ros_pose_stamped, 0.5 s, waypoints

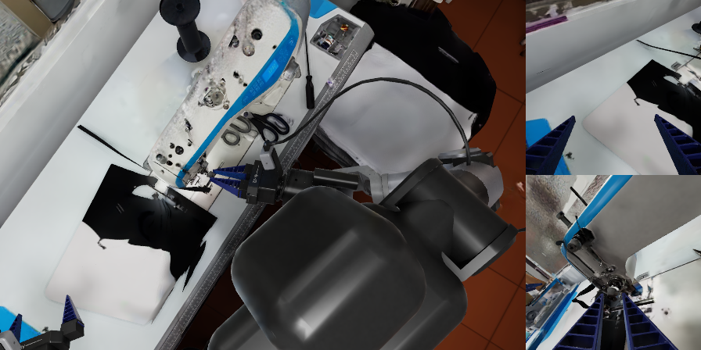R 323 -27 123, 81 58 0, 45 -63 -63, 26. L 339 414 202, 74 -33 -58, -37 -93 5, 103. Camera 137 -3 1114, 11 -10 -99, -68 -74 0
right_pose: {position: {x: 0.3229, y: -0.0266, z: 0.1233}, orientation: {x: -0.707, y: 0.023, z: -0.562, w: 0.430}}
right_gripper: {position: 0.0258}
left_pose: {position: {x: 0.3391, y: 0.4136, z: 0.2019}, orientation: {x: 0.876, y: -0.154, z: 0.444, w: 0.108}}
left_gripper: {position: 0.1034}

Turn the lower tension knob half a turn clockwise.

right_pose: {position: {x: 0.3248, y: -0.0254, z: 0.1226}, orientation: {x: -0.707, y: 0.020, z: -0.562, w: 0.428}}
right_gripper: {position: 0.0059}
